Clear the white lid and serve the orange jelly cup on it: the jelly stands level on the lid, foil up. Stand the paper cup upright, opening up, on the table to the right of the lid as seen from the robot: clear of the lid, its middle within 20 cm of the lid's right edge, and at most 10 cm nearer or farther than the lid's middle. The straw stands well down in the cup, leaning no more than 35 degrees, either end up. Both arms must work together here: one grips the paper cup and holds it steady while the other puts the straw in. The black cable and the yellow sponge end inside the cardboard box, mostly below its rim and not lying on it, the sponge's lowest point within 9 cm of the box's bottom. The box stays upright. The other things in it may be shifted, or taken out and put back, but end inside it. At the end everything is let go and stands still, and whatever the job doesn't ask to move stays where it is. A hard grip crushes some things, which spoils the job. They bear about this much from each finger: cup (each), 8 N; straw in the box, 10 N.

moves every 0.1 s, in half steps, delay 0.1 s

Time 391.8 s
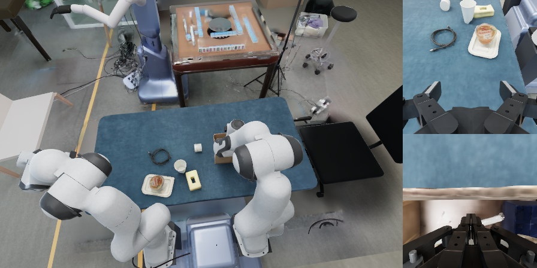C559 R540795397499599511600500505001e550648317 L355760346571570510514500401085e401653295

R503494488
R503498492
R503498494
R503498494
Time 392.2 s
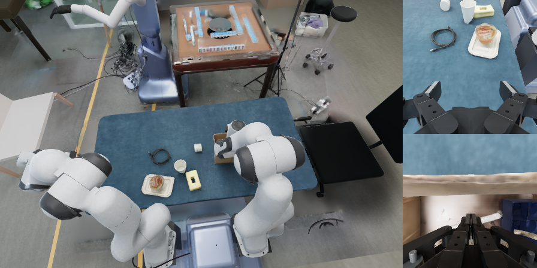C559 R540794396499599512600500506001e551647316 L355760346571570510514500401085e401653295

R502498496
R502498498
hold
hold
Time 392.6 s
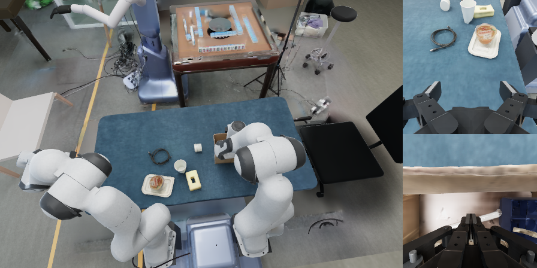C559 R540794396500599512600500506001e551647315 L355760346571570510514500401085e401653295

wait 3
R504504498498500500499
R510508497496500500499
R515512496494500499499
R519516494490500499499
R521520494490500501499
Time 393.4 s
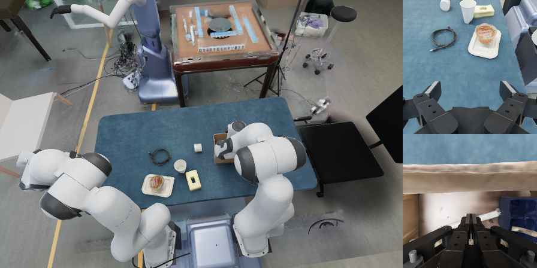C559 R541794395500599511600500505001e552647315 L355760346571570510514500401085e401653295

R523522495488498501499
R522526499488498501499
R516530498488498501499
R508528501490498501499
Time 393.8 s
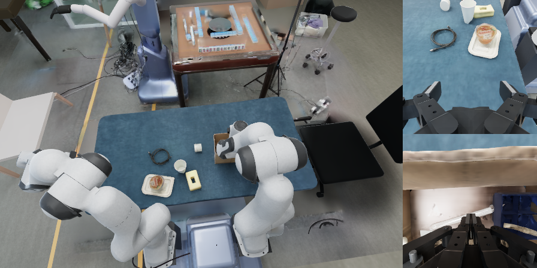C559 R545795394501600508600499505001e552647316 L355760346571570510514500401085e401653295

R502530504492498501499
R497532506494498501499
R497530510494498503499
R497532512496498504499
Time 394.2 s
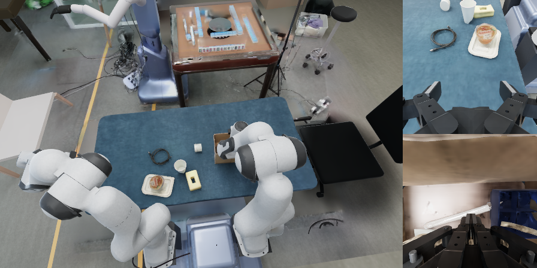C559 R546797393501600506600499505001e552648317 L355760346571570510514500401085e401653295

R496534514
R496530516
R496526516
R496522516
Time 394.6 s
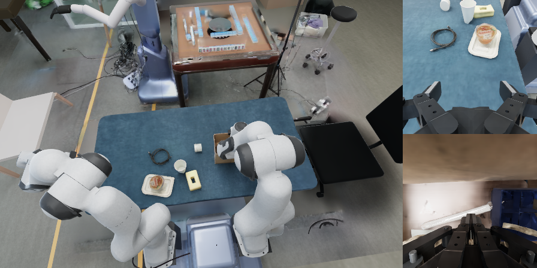C559 R546799392501600506600499505001e552649319 L355760346571570510514500401085e401653295

R494518515
R494518515
R496516514
R499514510
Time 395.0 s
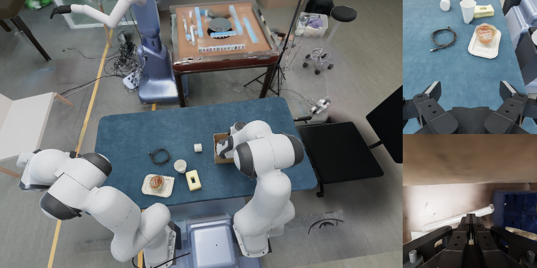C559 R545801394500600505600500506001e551649320 L355760346571570510514500401085e401653295

R501508506
hold
R502504496
R502504496
